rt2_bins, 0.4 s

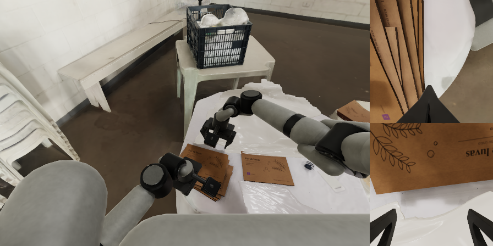R 527 -62 39, -11 6 -99, 46 89 1, 80. L 344 48 40, 6 -16 -99, -84 52 -13, 0. Base. Camera 65 58 630, 70 1 -72, 0 -100 -1

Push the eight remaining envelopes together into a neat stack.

0 127 131 125 126 127 136 25 127 132 124 130 130 129 255 128 128 128
